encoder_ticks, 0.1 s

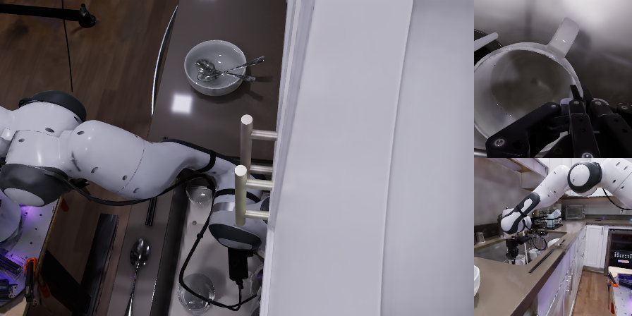R joints -3 50 -1 -80 0 131 -13, 730 -39 -130, 0 0 -100, -19 98 0, 5. Camera 697 -439 1135, -6 48 -87, 99 12 0
2018,2612,2041,1135,2054,3538,1897,5

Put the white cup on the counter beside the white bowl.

2021,2579,2039,1130,2051,3504,1901,0
